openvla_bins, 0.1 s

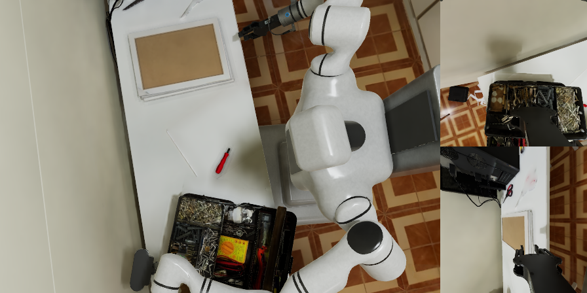R 86 -386 1286, -83 26 49, 52 2 86, 37. L -109 331 1105, 1 16 99, 14 -98 15, 13. Camera 1301, 0 -15 -99

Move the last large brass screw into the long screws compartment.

128 128 128 128 128 128 153 133 126 121 128 128 128 46
